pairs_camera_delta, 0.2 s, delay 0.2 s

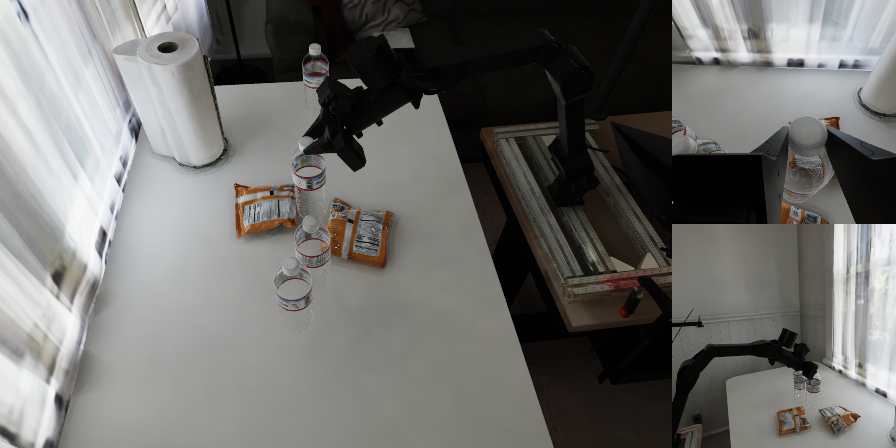R -48 -142 883, -82 44 35, -16 -78 61, 23. Camera 848, 0 -62 -78

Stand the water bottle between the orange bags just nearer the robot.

position x=-1 y=-23 z=+22 rotation rx=+0.0 ry=+2.0 rz=+2.6 grip=-15
